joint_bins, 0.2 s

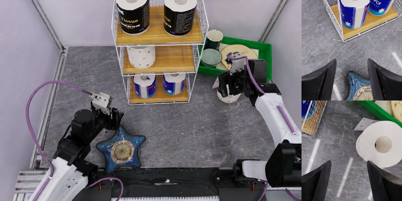R joints -1 75 58 -27 -14 -16, 351 -272 169, 70 25 -67, 36 -93 3, 66. L joints -24 30 26 -16 3 -2, 232 194 182, 84 -42 -34, -43 -90 5, 54. Camera -155 24 956, 49 3 -87, 0 -100 -3

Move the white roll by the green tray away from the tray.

113 183 199 80 133 103 187 146 118 134 108 151 141 199
